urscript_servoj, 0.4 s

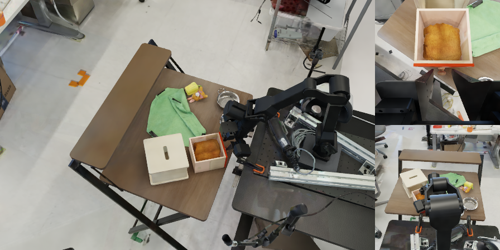R joints 12 99 47 -13 -10 -21, 343 105 88, 36 26 -90, 58 -82 0, 37. Camera 214 801 1297, 21 -50 -84, -92 -39 0
servoj([0.2147, 1.7328, 0.8213, -0.2315, -0.1762, -0.3616])
rq_move(146)

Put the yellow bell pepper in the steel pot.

servoj([0.1842, 1.6695, 0.9103, -0.3786, -0.1771, -0.3614])
rq_move(8)
